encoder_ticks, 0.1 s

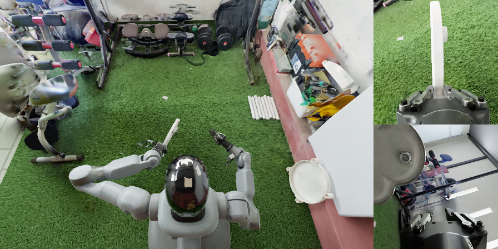R joints -66 67 37 102 -40 44 -17, 516 -143 481, 67 73 13, 10 -26 96, 23. L joints -8 -19 56 -137 -107 38 -62, 429 180 420, 63 -8 -77, -40 -89 -24, 18. Camera -93 -9 1641, 49 2 -87, 2 -100 -1
1301,2806,2465,3208,1598,2551,1856,23,1955,1828,2681,485,826,2477,1347,18

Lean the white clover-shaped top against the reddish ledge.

1367,2787,2340,3154,1547,2578,1957,23,1919,1783,2651,501,728,2489,1311,0
